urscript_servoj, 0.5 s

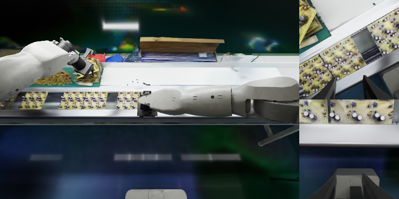R joints -68 -18 109 84 -139 -8 -59, 542 66 117, 26 1 -97, 1 -100 -1, 36. L joints 74 52 -95 -67 65 52 22, 721 386 243, 23 -13 -96, -50 -87 0, 37. Torso joints -92. Base. Head 0 58. Camera 161 58 861, 54 -1 -84, 0 -100 0
servoj([-1.1942, -0.3150, 1.8981, 1.4574, -2.4310, -0.1313, -1.0350]) # right
rq_move(154) # right
servoj([1.2942, 0.9105, -1.6597, -1.1720, 1.1293, 0.9059, 0.3800]) # left
rq_move(151) # left
set_torso([-0.092])
set_base([0.000, 0.000, 0.0000])
set_head([0.0000, 1.0098])

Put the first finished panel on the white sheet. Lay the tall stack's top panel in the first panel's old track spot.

rq_move(150) # right
rq_move(150) # left
set_base([0.024, -0.007, 0.0000])
